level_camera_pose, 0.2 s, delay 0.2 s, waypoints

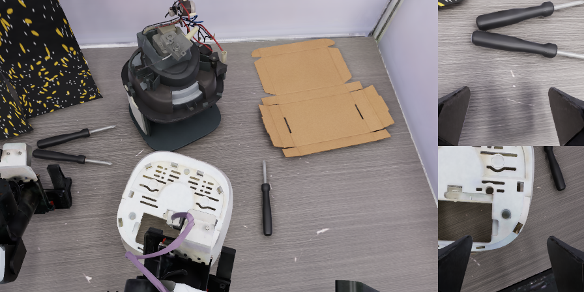R 8 707 172, 25 53 81, 96 -7 -26, 82. L -312 826 351, 2 43 90, 99 -11 3, 90. Camera 866, 6 88 47, 100 -7 0
R502677293525553581596493474082 L422707338502543590599489503090

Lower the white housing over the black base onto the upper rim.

R501680295526554581596494473082
